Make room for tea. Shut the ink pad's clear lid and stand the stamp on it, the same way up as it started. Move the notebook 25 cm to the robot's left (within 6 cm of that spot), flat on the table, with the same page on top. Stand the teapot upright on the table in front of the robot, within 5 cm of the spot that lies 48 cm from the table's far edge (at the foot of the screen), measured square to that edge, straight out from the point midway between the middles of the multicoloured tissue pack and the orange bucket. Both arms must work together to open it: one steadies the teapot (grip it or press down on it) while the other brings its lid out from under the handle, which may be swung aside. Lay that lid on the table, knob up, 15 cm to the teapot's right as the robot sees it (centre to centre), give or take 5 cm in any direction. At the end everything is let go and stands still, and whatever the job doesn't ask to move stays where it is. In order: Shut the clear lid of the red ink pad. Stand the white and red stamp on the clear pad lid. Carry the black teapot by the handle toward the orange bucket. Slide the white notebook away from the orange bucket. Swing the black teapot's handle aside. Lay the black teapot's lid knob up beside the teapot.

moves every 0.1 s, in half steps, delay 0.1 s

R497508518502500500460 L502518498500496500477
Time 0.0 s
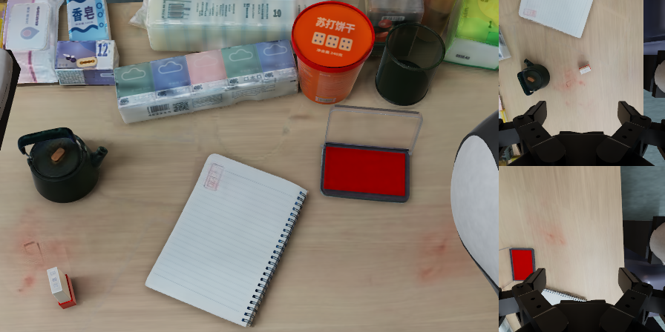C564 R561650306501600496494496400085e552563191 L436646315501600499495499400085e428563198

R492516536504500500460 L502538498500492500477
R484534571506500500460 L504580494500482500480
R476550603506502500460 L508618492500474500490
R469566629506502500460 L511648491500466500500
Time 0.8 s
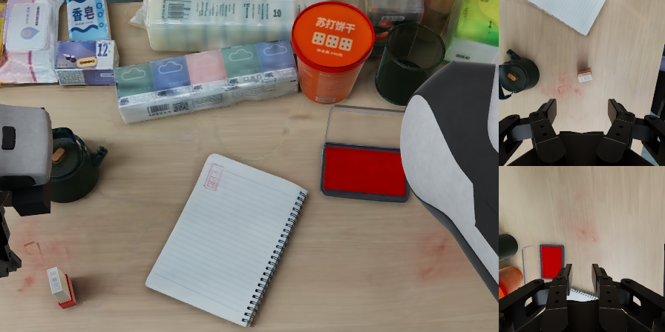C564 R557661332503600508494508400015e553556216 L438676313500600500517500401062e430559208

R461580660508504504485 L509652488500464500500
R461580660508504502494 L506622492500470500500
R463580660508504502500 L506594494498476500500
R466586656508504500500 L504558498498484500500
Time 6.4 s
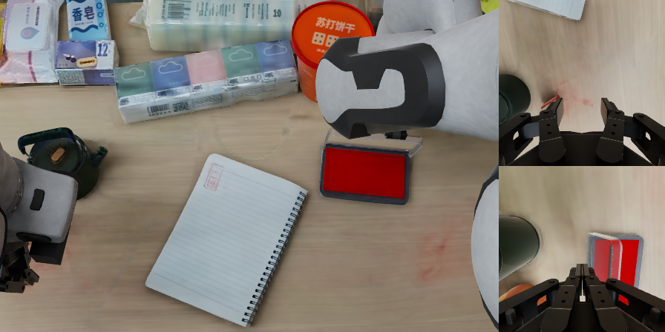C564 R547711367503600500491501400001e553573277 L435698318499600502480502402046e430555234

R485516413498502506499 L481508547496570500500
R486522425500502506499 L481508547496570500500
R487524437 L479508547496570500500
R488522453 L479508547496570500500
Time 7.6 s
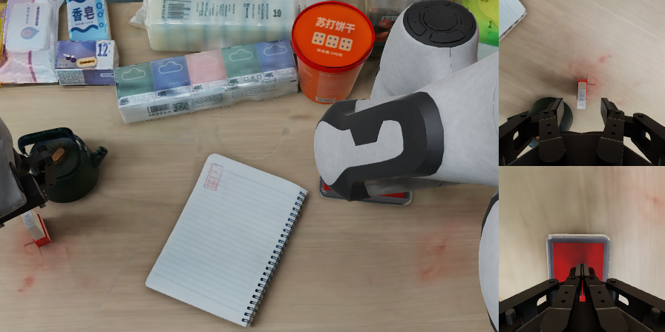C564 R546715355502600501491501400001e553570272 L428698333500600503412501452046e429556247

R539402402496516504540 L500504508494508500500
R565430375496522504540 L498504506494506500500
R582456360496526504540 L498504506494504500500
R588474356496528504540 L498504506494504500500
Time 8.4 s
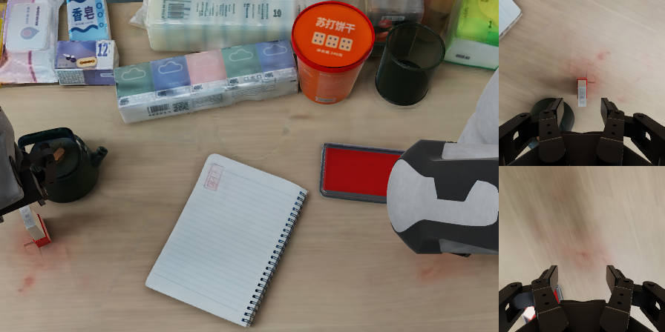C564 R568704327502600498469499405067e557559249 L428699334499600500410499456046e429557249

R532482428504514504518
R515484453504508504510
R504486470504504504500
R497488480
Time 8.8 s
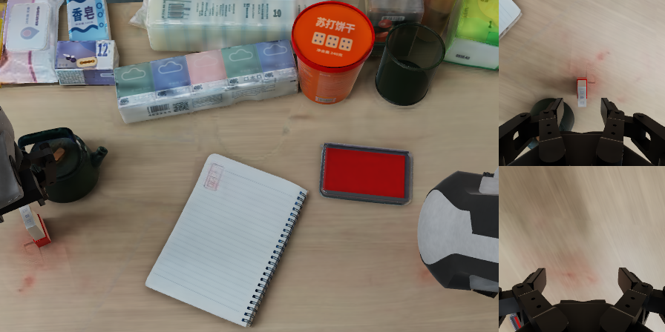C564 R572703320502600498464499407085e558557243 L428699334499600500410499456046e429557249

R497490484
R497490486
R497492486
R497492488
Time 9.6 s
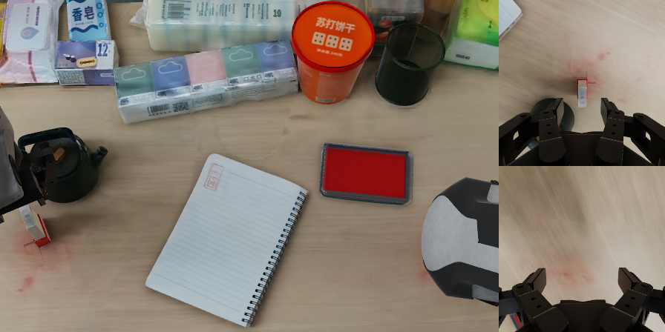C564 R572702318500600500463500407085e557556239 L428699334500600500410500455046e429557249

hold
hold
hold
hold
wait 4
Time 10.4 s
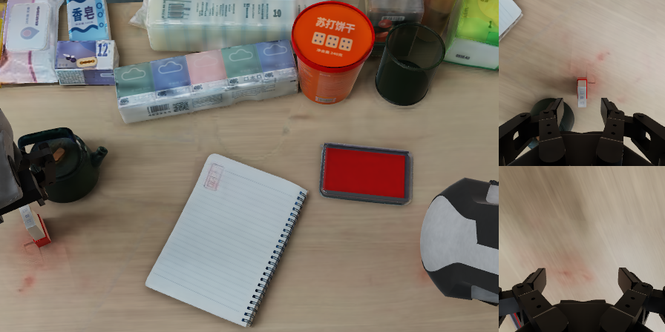C564 R572702318500600500463500407085e557556239 L428699333500600500410500455046e429557249

hold
hold
hold
hold
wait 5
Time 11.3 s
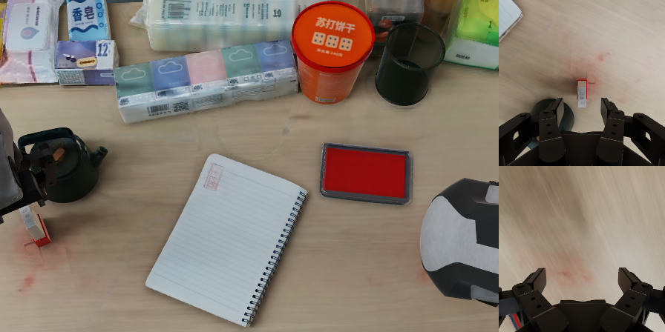C564 R572702318500600500463500407085e557556240 L428699333500600500410500455046e429556249

hold
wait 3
L500520502
L500538502
L500558504
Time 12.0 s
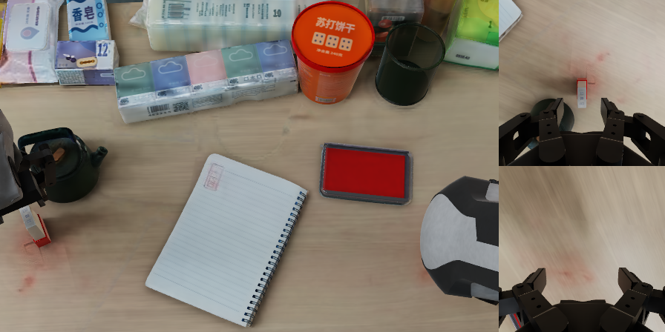C564 R572702319500600500463500407085e557556240 L428699333500600500410500455046e429557250

L498576506
L498578508
L498576508
L499554510
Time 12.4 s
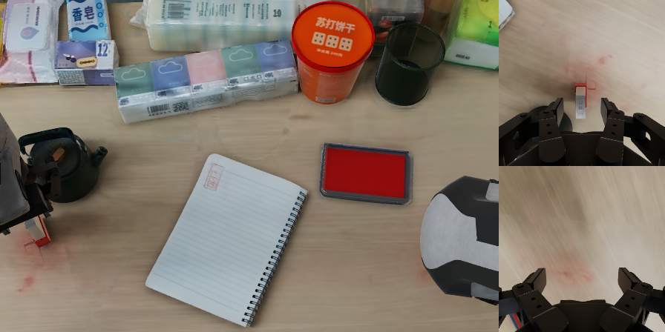C564 R572702318500600500463500407085e557556240 L428708332500600499411500455046e430558256

L499536512
L499520516502500500460
L497512518504500500460
L497508518504500500460
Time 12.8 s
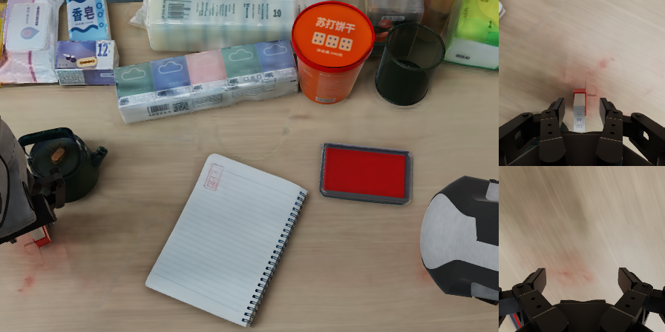C564 R572702318500600500463500407085e557556240 L428711332500600499411499455033e430560261

L497510518504500500467
L499510514502500500476
L499510510500500500485
L500510506500500500486
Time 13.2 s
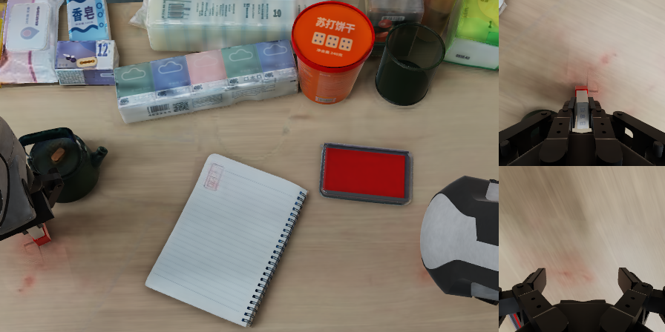C564 R572702318500600500463500407085e557556240 L428711333500600500411500455014e430560261

L498510502500500500486
L498510502
L498510502
L498510502
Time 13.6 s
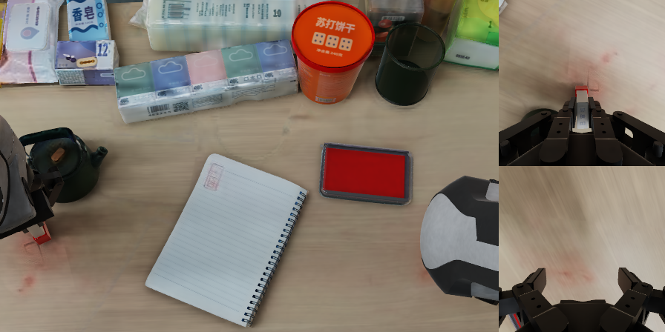C564 R572702318500600500463500407085e557556240 L428711334501600500411501455014e430560261

L498510502
L498510502
L498510502
L498510502
L498510502
L498492502
L498474502
L514438501
L528402499
L570402496
L608414494
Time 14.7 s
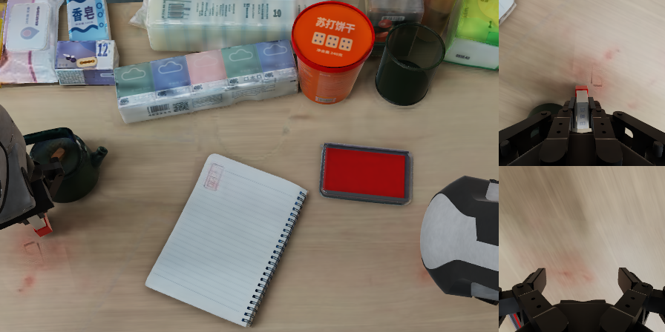C564 R572702318500600500463500407085e557556240 L431704336501600501410502456014e431559257

L639440489
L651464488496498504490
L651478494496488506490
L644484504496478506490
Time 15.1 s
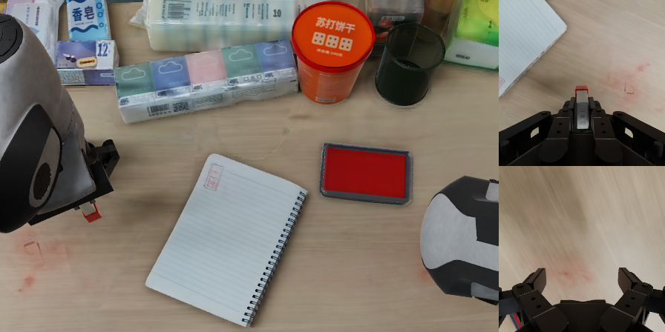C564 R572702318500600500463500407085e557556240 L453697336502600502410503456014e434557252

L639490517496464506490
L635494527494454506490
L634498533494448506490
L634500539494444506490
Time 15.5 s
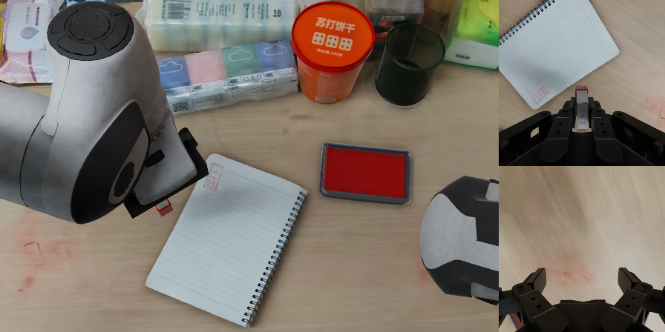C564 R572702318500600500463500407085e557556240 L476696339503600502420504441014e439559256

L636502541496444508490
L636502543496444508490
L638502543496442508490
L638500545496442508490
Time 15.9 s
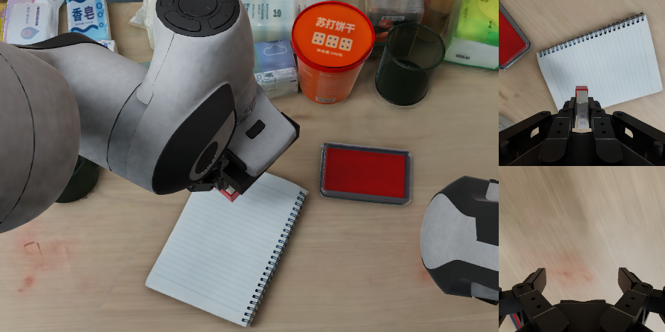C564 R572702318500600500463500407085e557556240 L498696344504600501438503421014e446563264

L636500547496442508490
L636498549497444510490
L635498551497444510490
L635498551499444510490
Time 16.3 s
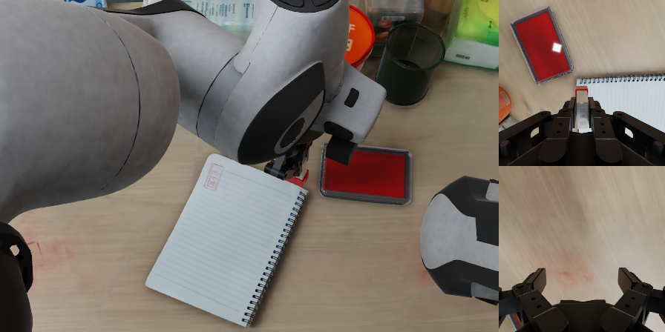C564 R572702318500600500463500407085e557556240 L520697350504600500462501408014e455570273

L623510551499446510490
L609522550499450512490
L570534540501464512490
L538538532501476512490
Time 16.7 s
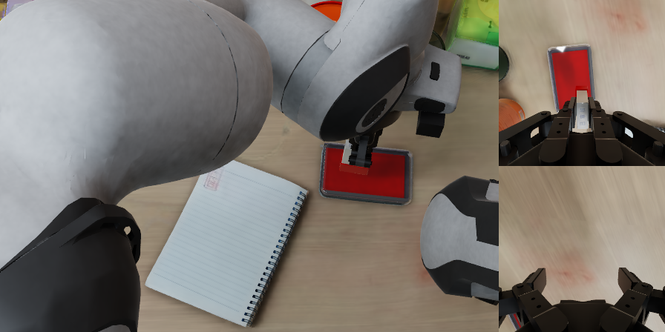C564 R572702318500600500463500407085e557556240 L539700354505600499484500401014e464579279

L509526523501486512490
L495508518503492512490
L489490515503494510490
L489480511505494510490
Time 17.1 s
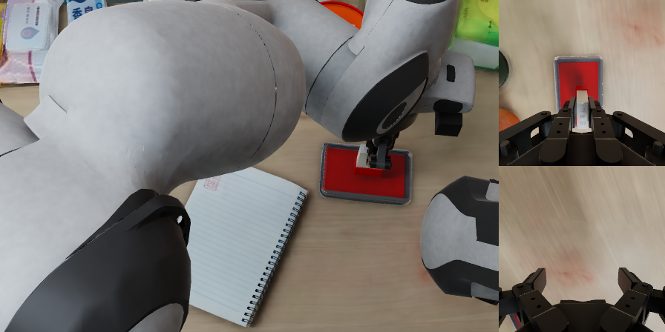C564 R572702318500600500463500407085e557556240 L542705356504600498487499401014e468584282

L490478507503494510490
L488480503503494510490
L490484501503496510490
L492488500502498506490
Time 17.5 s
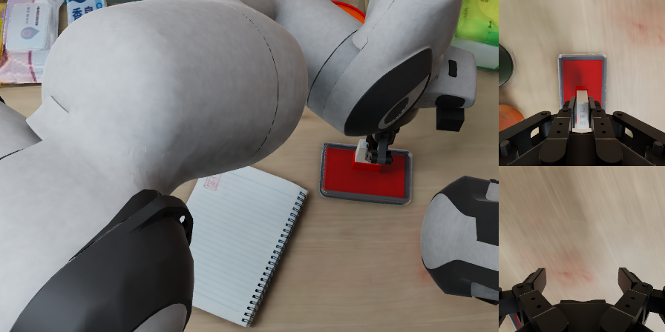C564 R572702318500600500463500407085e557556240 L541704358501600499489499401014e468584282

L494490496
L494494496
L494496498
L496498498
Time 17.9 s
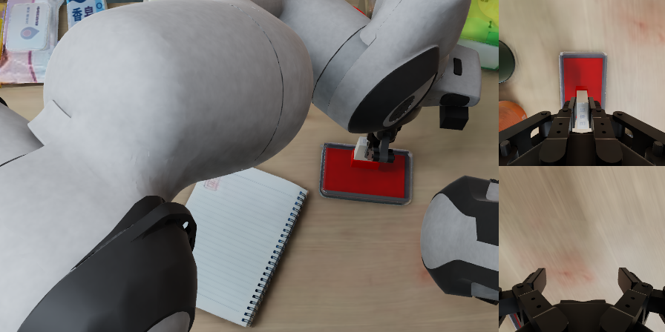C564 R572702319500600500463500407085e557556240 L541703358500600500489500401014e469584281

L496500496
L498502496
L498502496
L498502496
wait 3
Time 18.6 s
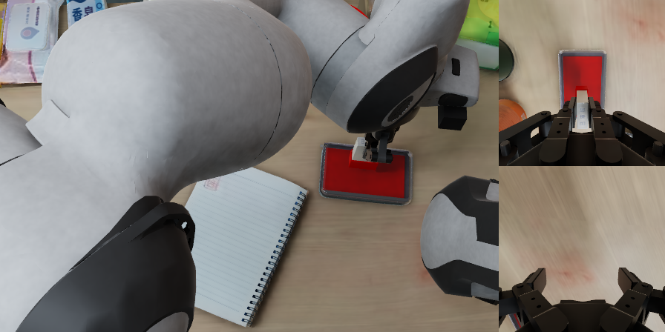C564 R572702318500600500463500407085e557556240 L540703357499600499490499401014e468584281

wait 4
L504514502
L506526504
L506536506
L510546509
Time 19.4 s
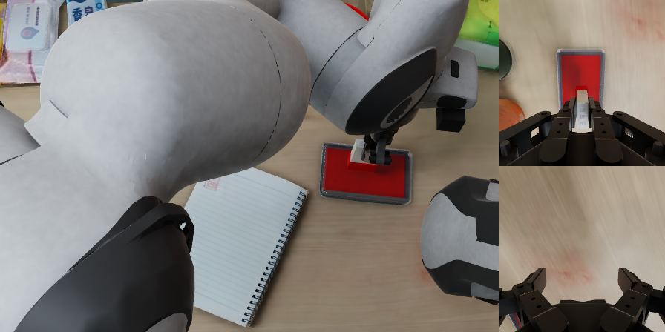C564 R572702318500600500463500407085e557556240 L539704356499600499489499401014e469584281

L511540511
L511532513
L511520513
L511514515
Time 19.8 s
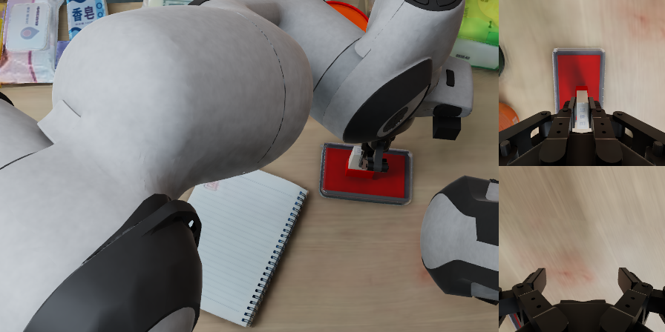C564 R572702318500600500463500407085e557556240 L539707356499600498489498401014e469585282

L511510515504500498534
L511510515504500498534
L509510513502500498533
L507510510502500500524
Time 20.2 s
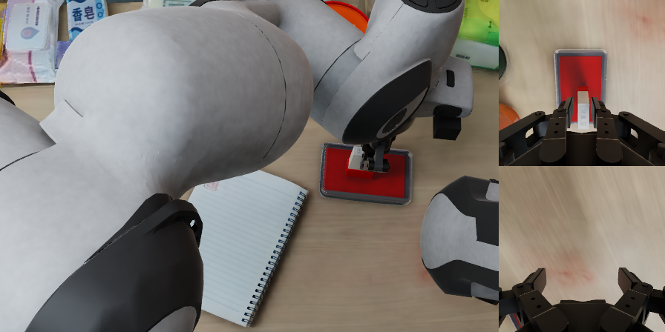C564 R572702318500600500463500407085e557556240 L540708357500600500489500401033e469586283

L506508508500500500515
L504504506500500500506
L502500502
L500498500
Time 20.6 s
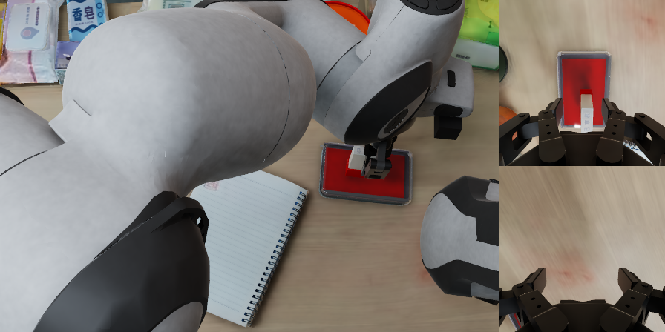C564 R572702318500600500463500407085e557556240 L541709358500600500489500401048e470587283

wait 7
L498482496
L496464496
L494442494
L492422492
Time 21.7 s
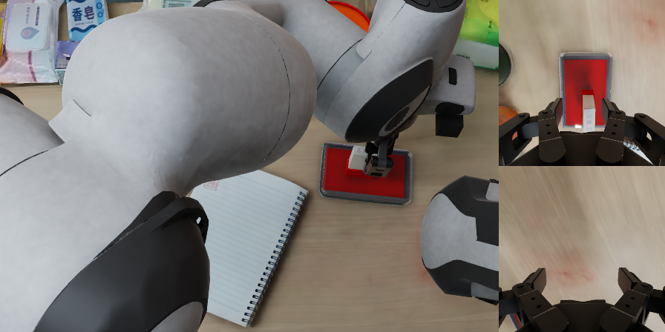C564 R572702318500600500463500407085e557556240 L541707359501600501489501401048e469585283

L471416488498498502500
L451418485498496502500
L411426483496490502500
L377432479496488502500
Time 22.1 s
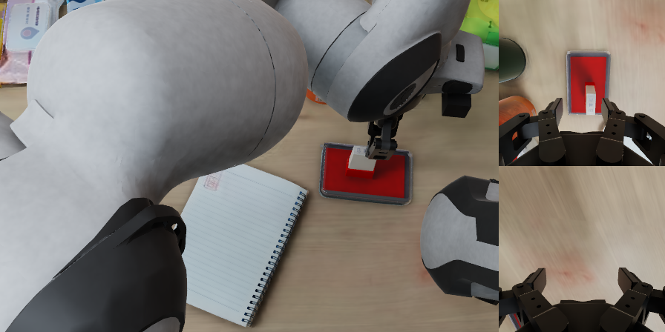C564 R572702318500600500463500407085e557556240 L538695360500600502490502400048e465580279

L351442474494486500500
L339446469494484500500
L338458465494486498500
L340468463496488496500
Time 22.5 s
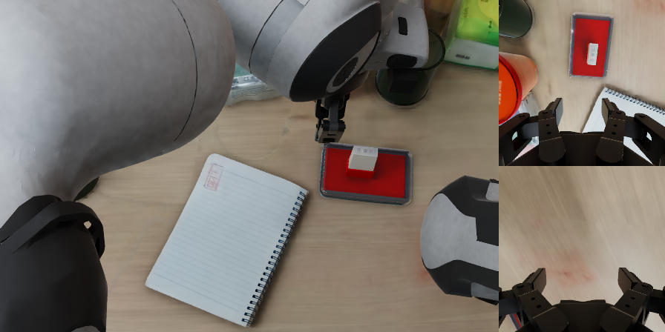C564 R572702318500600500463500407085e557556240 L517688361498600501499501400048e457572274

R484502501 L344478462496488496500
R468502506 L346486464498488494500
R433506512 L349490468500488494500
R405508521 L351490470500488492500
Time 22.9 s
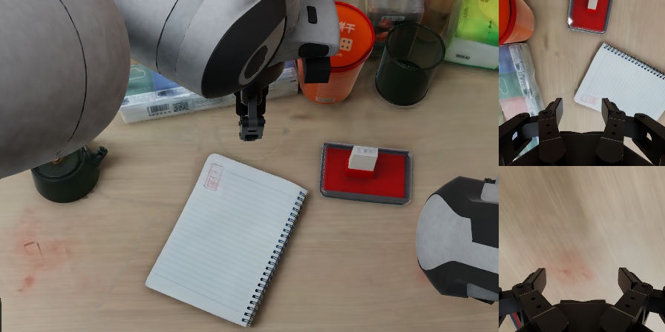C564 R569702319500600500463500407085e557556240 L493686359496600500507500400048e448565268

R380510528 L353490472500488492500
R366512533 L353488472500490492500
R362514539 L355488474502490492500
R361518545 L357488474502490492500
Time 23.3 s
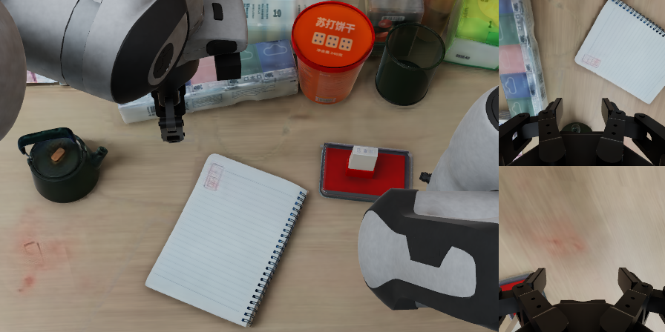C564 R550702321501600500464501407085e553556241 L470685358497600499515499401048e440561262

R363528547 L359488474502488494500
R363540549 L361490477502488494500
R373554547 L371490477502490494500
R383566546 L379492480504490494500
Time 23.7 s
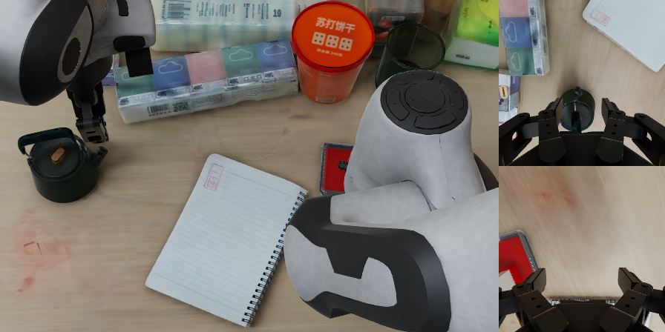C564 R530703325501600501464501407085e550558247 L447684357497600498522499403048e434559258

R410566541 L409492483504494494500
R432562536 L435494484504496494500
R458548532 L469496486502500494500
R475534527 L491498487502502494500
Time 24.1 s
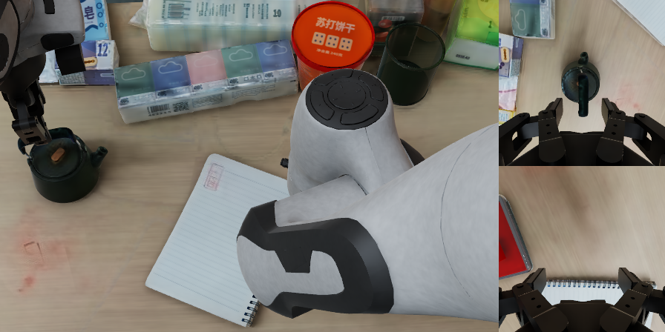C564 R520709327502600499463500407085e547561255 L433683356498600499527499404048e431558256

R483524523 L503498490502504494500
R487518521 L505498490502502494500
R487516519 L505498490502502494500
R487516519 L505498490502502494500
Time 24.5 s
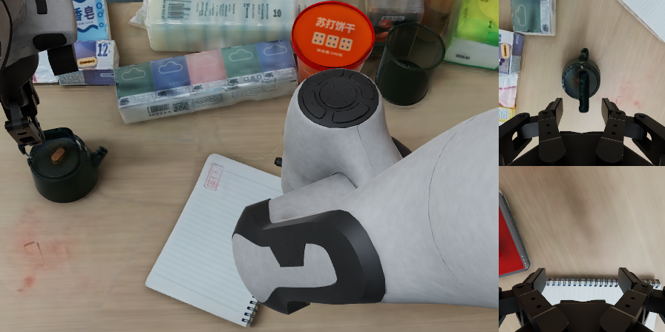C564 R519710328501600499463500407085e546562258 L433683356498600499526499404048e431558255

R489516515 L505498490
R491514512 L502498492
R494510506 L500498496
R498504504
